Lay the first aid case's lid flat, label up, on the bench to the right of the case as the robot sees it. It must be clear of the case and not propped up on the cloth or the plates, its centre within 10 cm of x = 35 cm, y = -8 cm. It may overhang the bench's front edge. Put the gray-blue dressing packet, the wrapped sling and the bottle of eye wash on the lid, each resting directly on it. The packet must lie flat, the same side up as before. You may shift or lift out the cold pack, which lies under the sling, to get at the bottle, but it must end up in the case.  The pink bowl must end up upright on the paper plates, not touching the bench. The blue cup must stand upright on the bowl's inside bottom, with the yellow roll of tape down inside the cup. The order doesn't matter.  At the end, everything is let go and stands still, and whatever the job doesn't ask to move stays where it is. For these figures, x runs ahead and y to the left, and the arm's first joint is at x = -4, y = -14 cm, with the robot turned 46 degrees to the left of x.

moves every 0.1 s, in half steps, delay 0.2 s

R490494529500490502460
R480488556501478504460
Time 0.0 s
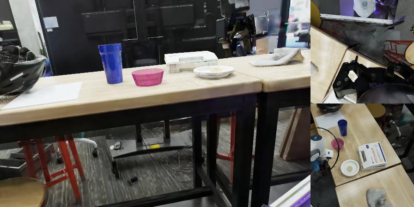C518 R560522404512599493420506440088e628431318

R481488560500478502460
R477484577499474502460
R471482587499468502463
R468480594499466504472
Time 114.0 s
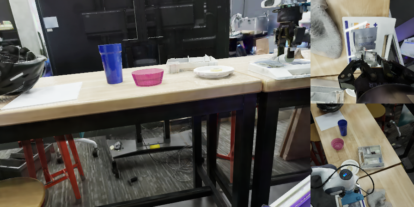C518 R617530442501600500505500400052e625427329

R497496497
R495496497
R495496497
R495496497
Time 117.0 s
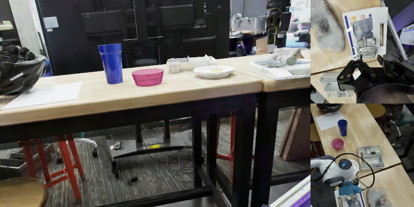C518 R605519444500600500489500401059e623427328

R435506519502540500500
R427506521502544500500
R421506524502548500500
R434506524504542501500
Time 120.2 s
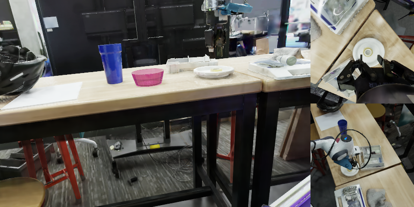C518 R557527453500600500435500424059e608426350

R503500497
R503500497
R504498499
R504498499
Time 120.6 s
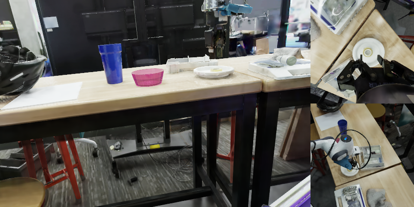C518 R557527453500600500435500424059e608426350

R504496499
R504496499
R504496499
R504498499
R503498497
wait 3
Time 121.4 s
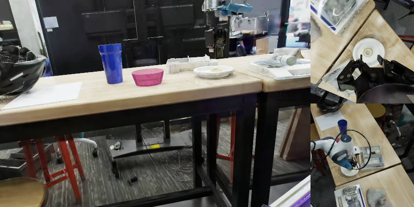C518 R557527453500600500435500424059e608426350

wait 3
R499520502
R499538502
R497542505
R495546505
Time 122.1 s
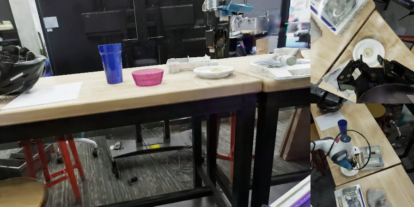C518 R557528452500600500435500424059e608426349

R494544508
R494540510
R494534510
R496530509
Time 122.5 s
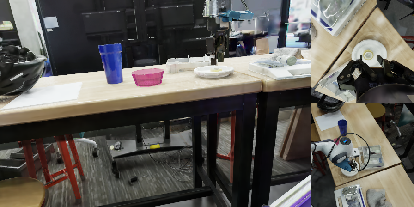C518 R557533452500600500435500424059e608426351

R496526509
R496526507
R496526507
R496524507
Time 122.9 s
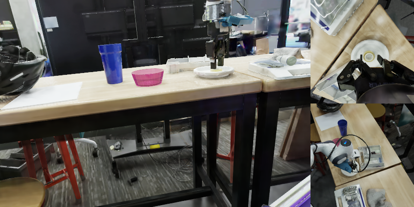C518 R557537452500600500435500424059e607426352

R496518507
R494514510
R494510510
R494508510
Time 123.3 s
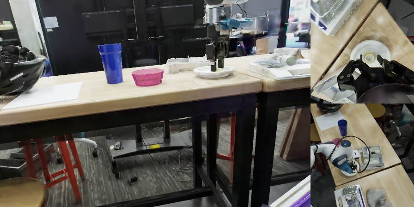C518 R558539452500600500435500424059e607426353

R496508507500500500460
R496508507500500500460
R496508507500500500460
R495506505498500500460
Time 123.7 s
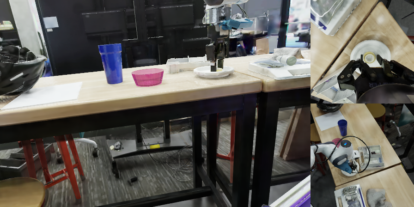C518 R557539452500600500435500424052e607426353

R495504505498500500460
R495504505498500500460
R497504505498500500460
R497504503
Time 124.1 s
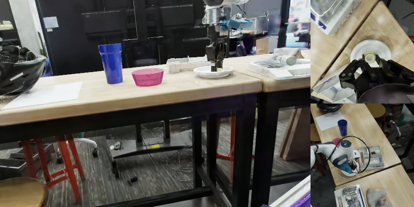C518 R557539452500600501435500424045e607426353

R499504502
R498504500
R498504500
R500504500
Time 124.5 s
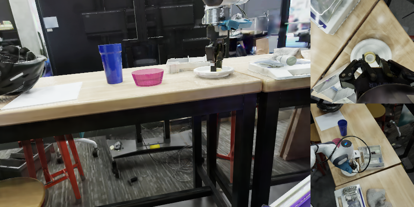C518 R557539453500600501435500424045e606427354

R500504500
R500504500
R500504500
R500504500
R500504498
R500504498
R500504498
R494472499
R487440499
R467408498500506500490
R449382491500510502490
R431388485503516503490
R422404481505520505490
R417422478505524505490
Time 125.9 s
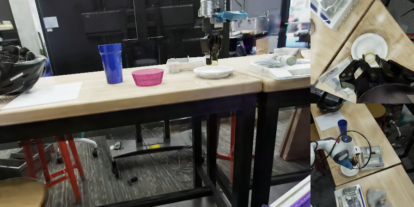C518 R552530456499600502434501425045e606427353

R444446478501518504490
R444452480500520502490
R441452485503522503490
R427450486503524503490
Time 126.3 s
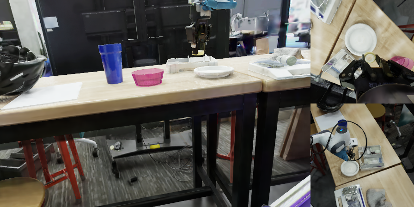C518 R540520455496600507428502430045e605426352

R442458487502518501490
R438458490502520501490
R437458492502522501490
R427452494504524501490
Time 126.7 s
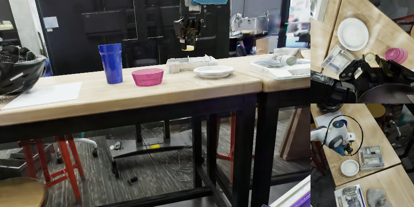C518 R529515454494599510422502437045e604427352

R443460493502520501490
R441458493502520501490
R437456494504522501490
R427450494504524501490
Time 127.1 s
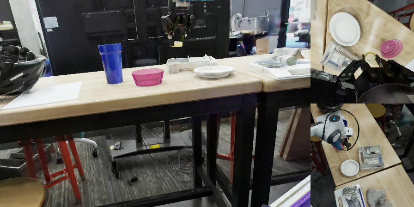C518 R519511454492599514417501445045e601427354

R443458493502518500490
R440458491502520500490
R437458496504522501490
R425452495504524501490
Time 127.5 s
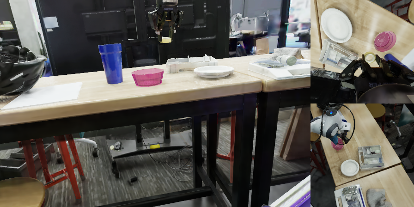C518 R508506454491598518412501452045e598428357

R443460493502520500490
R439462494502518500490
R434464497502520500490
R421464498504520501490
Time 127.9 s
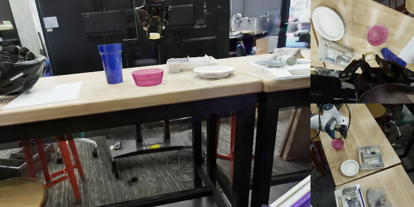C518 R498502454491597522408500460045e594430360

R439470496502516500490
R433476495502514500490
R429478496501514498490
R417478497502516500490
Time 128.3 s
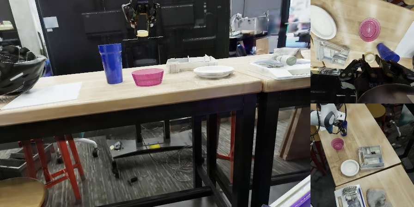C518 R487499454490596525406499467045e589432364

R435482495500512498490
R431488495500510498490
R430492498500508498490
R428492498500508498490
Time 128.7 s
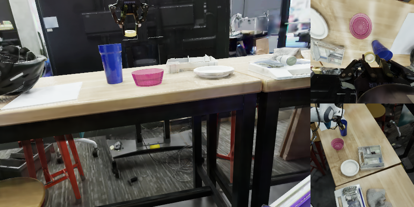C518 R476498454491596527404499471045e583436369

R433494495499508496490
R443494495499506496490
R452492497499506496490
R462490496
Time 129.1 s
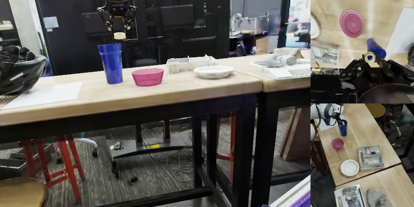C518 R465500454491596528404499473045e575442373

R470488497
R478486495
R482486494
R484486493
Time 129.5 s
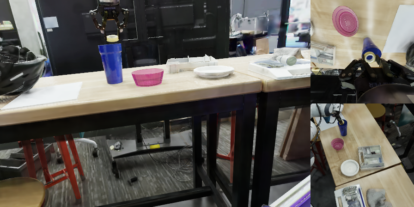C518 R459501454491596527404499473045e570446376

R486486493
R488486493
R494484491
R498482492
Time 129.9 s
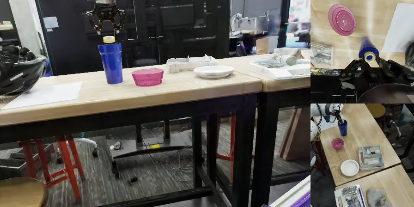C518 R456502454491596527404499473045e567449377

R504480491
R506480490
R508482490
R508482490
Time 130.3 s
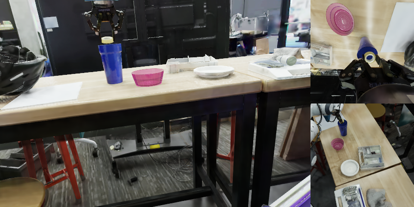C518 R454502454491596527404498473045e565451378

R506484492
R505488495
R503494497
hold
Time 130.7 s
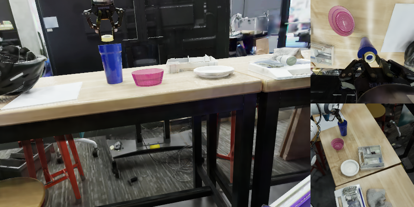C518 R455500453493596527403500475045e565451378

hold
hold
hold
hold
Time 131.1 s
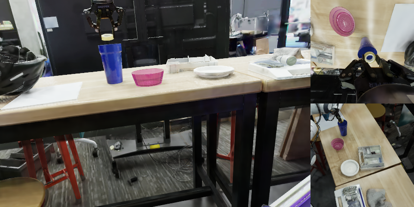C518 R455500453493596527403500475045e565451377

hold
R503512505
R503524512
R504538516
R500546518
R494552520
R492552520
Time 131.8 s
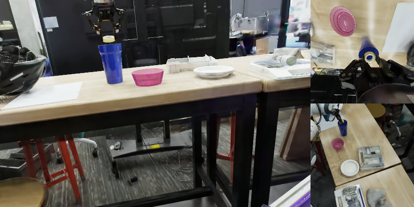C518 R456502454495596527403502476045e564452378

R490552521
R490550521
R494536510
R498520499
